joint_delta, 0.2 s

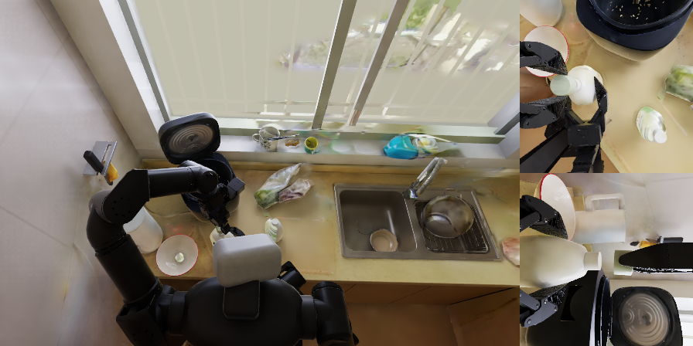R joints 12 -18 36 -113 -3 0 21, 336 133 141, 51 86 -4, 86 -51 0, 73. L joints -147 23 -141 -113 163 54 25, 330 116 247, 0 -1 -100, -64 -77 0, 35. Camera -91 -36 1322, 53 1 -85, 3 -100 1

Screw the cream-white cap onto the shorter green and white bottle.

R499499501500499500499462 L523500494491483479500484
